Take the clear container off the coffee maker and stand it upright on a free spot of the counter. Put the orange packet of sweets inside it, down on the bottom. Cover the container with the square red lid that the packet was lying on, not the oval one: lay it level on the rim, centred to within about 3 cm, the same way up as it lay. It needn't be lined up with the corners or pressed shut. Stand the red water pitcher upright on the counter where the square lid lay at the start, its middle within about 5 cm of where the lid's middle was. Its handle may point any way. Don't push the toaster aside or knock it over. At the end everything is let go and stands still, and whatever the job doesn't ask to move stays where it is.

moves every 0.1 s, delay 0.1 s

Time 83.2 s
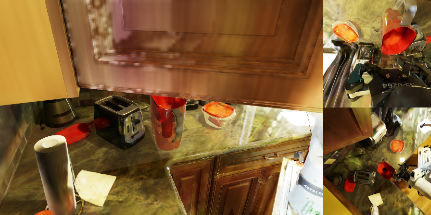C529 R519589468478577560406500465089e645523389

done
